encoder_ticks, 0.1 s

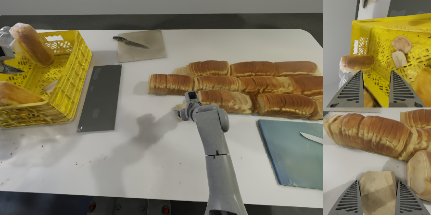R joints -32 -33 -8 -89 18 -66 20, 641 -330 21, 56 14 -82, 25 -97 0, 104. L joints -1 60 47 -96 28 49 -58, 730 474 271, 66 28 -70, -65 -26 -72, 75. Camera 235 -243 715, 52 5 -86, 4 -100 -3
1682,1674,1957,1036,2249,1299,2281,104,2042,2734,2582,957,2367,2602,1392,75

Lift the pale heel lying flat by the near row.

1681,1673,1957,1037,2250,1299,2281,105,2042,2735,2582,955,2369,2605,1390,77
